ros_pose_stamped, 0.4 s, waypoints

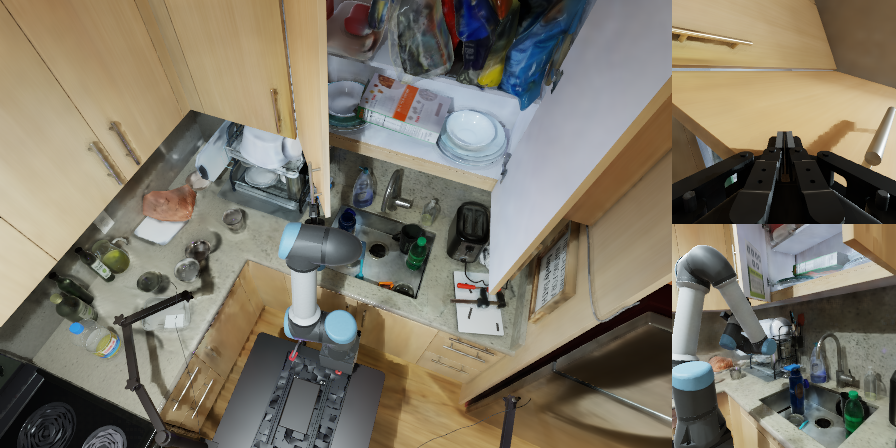R 349 205 764, 56 18 81, -77 -24 59, 1. Camera -444 -110 1876, 52 15 -84, 28 -96 0
pose: {position: {x: 0.3489, y: 0.2054, z: 0.7644}, orientation: {x: 0.181, y: 0.250, z: 0.767, w: 0.563}}
gripper: {position: 0.0013}

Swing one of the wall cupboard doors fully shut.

pose: {position: {x: 0.4454, y: 0.0968, z: 0.7619}, orientation: {x: 0.236, y: 0.287, z: 0.717, w: 0.589}}
gripper: {position: 0.0000}
